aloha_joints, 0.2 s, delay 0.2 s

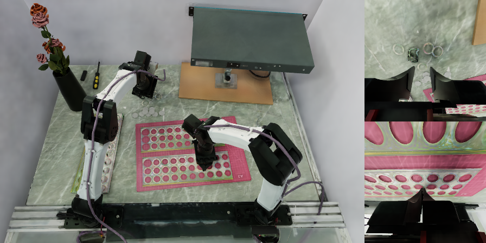R joints 43 102 62 -50 0 39, 186 -102 17, 1 -1 -100, 8 -100 1, 0. L joints -17 139 122 -48 0 0, 522 147 39, 42 -12 -90, -29 -96 0, 44. Camera -170 6 949, 52 -2 -85, -2 -100 1
[-0.298, 2.424, 2.124, -0.829, -0.007, -0.004, 0.51, 0.758, 1.789, 1.080, -0.866, 0.003, 0.673, 0.00]

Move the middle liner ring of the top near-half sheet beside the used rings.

[-0.346, 2.205, 1.878, -0.889, -0.026, -0.043, 0.52, 0.755, 1.789, 1.064, -0.870, -0.001, 0.670, 0.00]
